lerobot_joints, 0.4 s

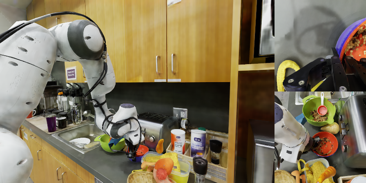R joints -7 23 4 -137 17 175 58, 559 -39 33, 26 5 -96, 95 18 27, 7. Camera -91 -391 489, 89 44 -9, 44 -90 -3
{"j1.pos": -6.7, "j2.pos": 23.2, "j3.pos": 3.5, "j4.pos": -136.7, "j5.pos": 16.6, "j6.pos": 175.0, "j7.pos": 58.0, "grip.pos": 8}

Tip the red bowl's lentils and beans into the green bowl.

{"j1.pos": -2.7, "j2.pos": 13.9, "j3.pos": -0.5, "j4.pos": -139.6, "j5.pos": 14.2, "j6.pos": 167.8, "j7.pos": 61.6, "grip.pos": 0}
